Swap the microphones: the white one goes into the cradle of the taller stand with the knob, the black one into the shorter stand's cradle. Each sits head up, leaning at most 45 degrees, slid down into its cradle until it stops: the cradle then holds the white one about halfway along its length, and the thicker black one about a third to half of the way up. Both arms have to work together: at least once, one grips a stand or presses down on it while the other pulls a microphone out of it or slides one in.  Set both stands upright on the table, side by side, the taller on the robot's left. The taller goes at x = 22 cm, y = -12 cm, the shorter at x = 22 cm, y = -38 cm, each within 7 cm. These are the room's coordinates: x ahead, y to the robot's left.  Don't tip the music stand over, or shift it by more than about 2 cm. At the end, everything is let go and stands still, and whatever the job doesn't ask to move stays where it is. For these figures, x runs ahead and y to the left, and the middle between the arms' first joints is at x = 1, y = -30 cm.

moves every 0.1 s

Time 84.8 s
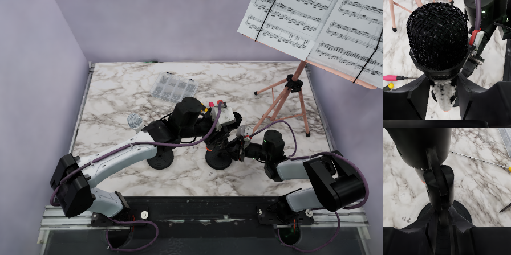C560 R526722351406515532532500595016 L531683349590534529526512404036

R502506500 L490521497
R502506500 L491519496
R502506500 L490519496
R502506500 L491517496
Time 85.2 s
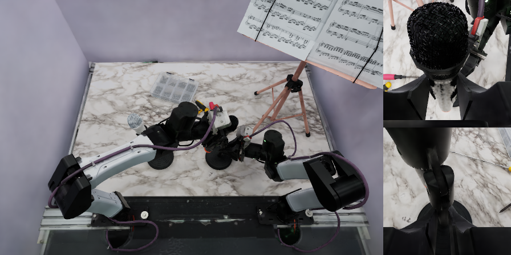C560 R526723351406515531532500595016 L529688349590532529526512404036

R502505500 L491515496498502502490
R502506500 L492513497498502502490
R502506500 L493511496498501503490
R502506500 L493511497498501503490
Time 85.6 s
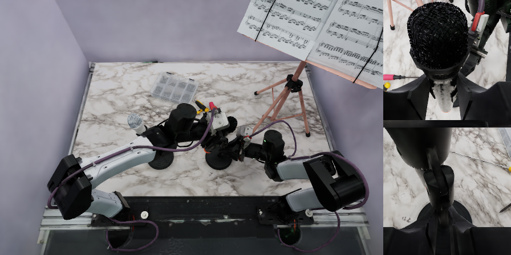C560 R526723351406515531532499595016 L529689349591531528525512404036

R502506500 L493510497498501503490
R502506500 L493510497498501503490
R502506500 L493510497498501503490
R502506500 L494509497498501503490
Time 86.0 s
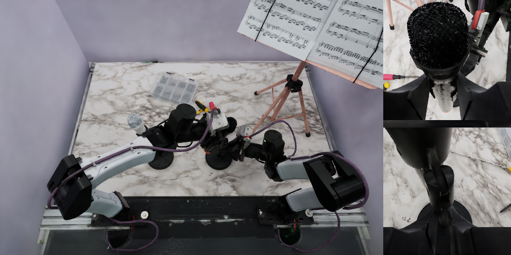C560 R526722351406515531531499595016 L528690349591531528525512404036

R502506500 L494508497498501503490
R502506500 L495507497498500503490
R502506500 L495507498498500503490
R502506501497502499490 L495507498498500503490
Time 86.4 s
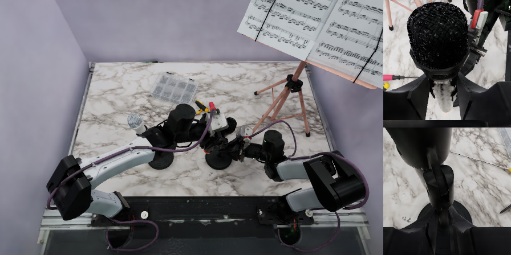C560 R526722350406515531531499595016 L528690348591530527524512404036

R502506501497502499490 L496507499498499503490
R502506501497502499490 L496507499498499503490
R503506501497502499490 L497507499498499503490
R503506501497502499490 L497507500498499503490
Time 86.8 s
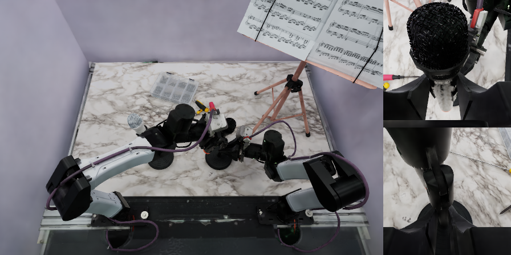C560 R526722350406515530531498595016 L528690348591531526524512404036

R503506501497502499490 L497507500498499503490
R502506501497502499490 L499502500499500501490
R502505501498502499490 L502497501501500499490
R501497503501501501490 L502494501502500498531
R499490506504500502490 L503491501502500497531
R497481508509500504521 L503489502503500496529
R495473509513499506521 L507481503504500494500
